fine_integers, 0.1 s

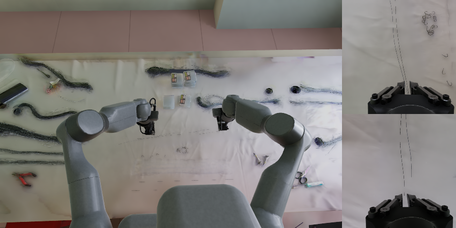R 547 -290 42, 0 0 -100, 100 6 0, 12. L 520 80 70, -2 -20 -98, -100 8 0, 12. Camera 58 22 1312, 42 -3 -91, -3 -100 2
54662,-29002,4167,21556,22836,-32,1232,51992,7969,7017,20282,-21868,2030,1232

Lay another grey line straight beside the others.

54597,-27774,2077,21341,22956,16,1299,51989,7969,7015,20302,-21868,2009,1204
